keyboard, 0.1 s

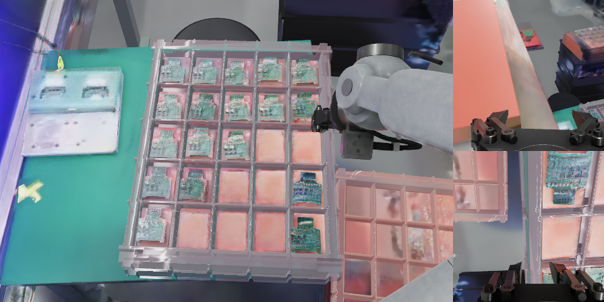R 166 822 496, -2 92 38, -100 -5 7, 40. L -515 357 410, 25 59 77, 96 -2 -29, 89. Camera 902, -3 87 48, 100 3 0

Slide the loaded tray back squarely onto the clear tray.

R> d6 r19 s3
